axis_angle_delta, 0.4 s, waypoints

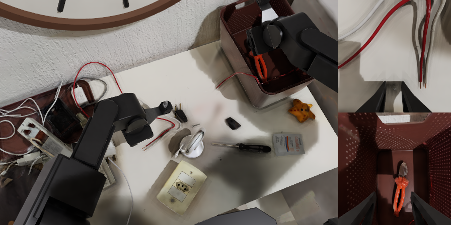R 684 -195 134, 49 4 -87, 17 -98 5, 53. L 526 169 12, 0 -1 -100, -96 -28 0, 23. Base. Camera 237 135 834, 38 -7 -92, -19 -98 0

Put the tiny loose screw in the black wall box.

right position: -1.0 0.9 3.4; rotation: 0.93 -0.36 0.03 1.4; gripper: 5.4
left position: -0.1 0.1 -0.1; rotation: 0.21 0.42 0.88 0.5; gripper: 2.4
base: 0.0 0.0 0.1
